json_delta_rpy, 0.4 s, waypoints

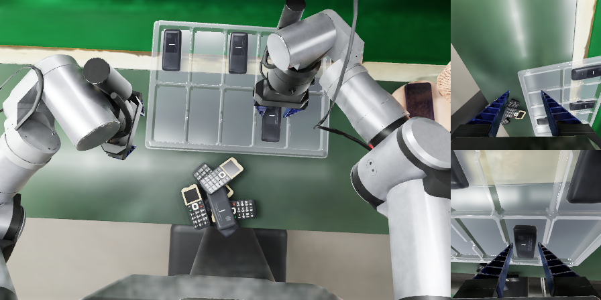R 359 -109 23, -24 7 -97, -2 -100 -7, 55. L 292 203 128, -1 1 -100, 98 -19 -1, 70. Camera 218 5 854, 5 0 -100, 5 -100 0

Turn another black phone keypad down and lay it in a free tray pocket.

{"right": {"position": {"x": 0.0, "y": -0.1, "z": 0.0}, "rotation": {"roll": 0.0, "pitch": 0.1, "yaw": 0.0}}, "left": {"position": {"x": -44.5, "y": -65.3, "z": -11.3}, "rotation": {"roll": 2.6, "pitch": 6.9, "yaw": 23.7}}}
